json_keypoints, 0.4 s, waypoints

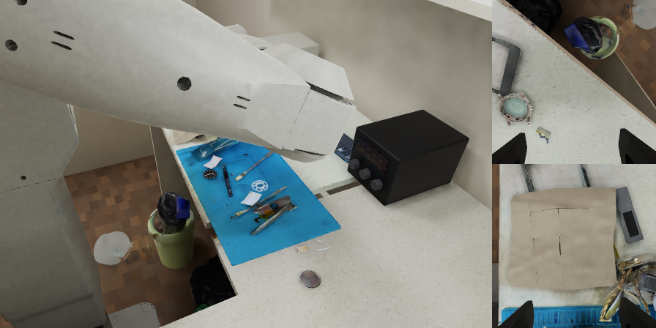R 426 226 110, 2 48 -88, 100 -4 0, 54. L 345 455 130, 2 0 -100, -63 78 -1, 60. Camera 170 -606 583, 33 72 -61, 91 -41 0
{"right": {"points": [424.0, 167.9, 215.0, 388.7, 227.2, 110.0, 463.1, 224.0, 109.6]}, "left": {"points": [342.7, 454.8, 249.9, 319.4, 485.6, 129.5, 369.7, 423.9, 130.3]}}

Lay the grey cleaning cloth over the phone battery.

{"right": {"points": [423.9, 168.5, 219.4, 389.2, 230.7, 115.6, 465.1, 227.3, 116.0]}, "left": {"points": [342.8, 454.7, 249.9, 319.4, 485.6, 129.5, 369.8, 423.7, 130.3]}}
